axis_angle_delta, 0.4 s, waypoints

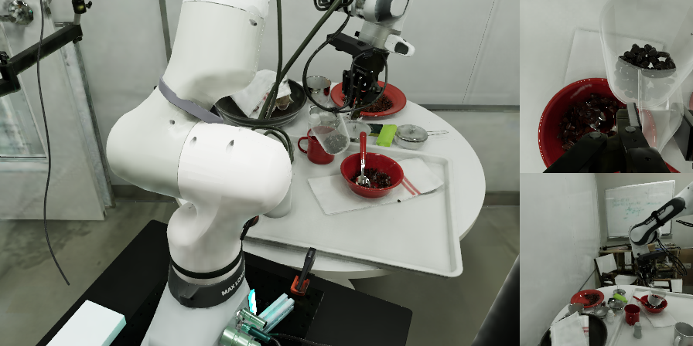R 582 -81 217, -32 14 -94, 64 76 -11, 25. Camera -423 -278 812, 72 32 -62, 40 -91 0

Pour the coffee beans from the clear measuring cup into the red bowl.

position: 1.2 -9.7 1.2; rotation: -0.59 -0.65 -0.48 22.9; gripper: 0.0
